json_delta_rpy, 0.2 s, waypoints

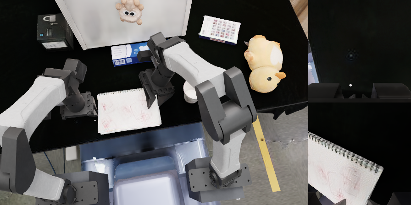R 261 -65 46, -18 40 -90, 24 -87 -44, 40. L 261 143 30, -7 6 -100, 100 1 -7, 12. Camera 3 -48 830, 32 -2 -95, -11 -99 -2

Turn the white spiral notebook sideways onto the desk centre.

{"right": {"position": {"x": 3.5, "y": 24.0, "z": 7.5}, "rotation": {"roll": 8.6, "pitch": -1.1, "yaw": 2.5}, "grip": 0.53}, "left": {"position": {"x": 6.6, "y": -25.2, "z": 7.0}, "rotation": {"roll": -6.8, "pitch": -2.5, "yaw": 1.7}, "grip": 0.16}}
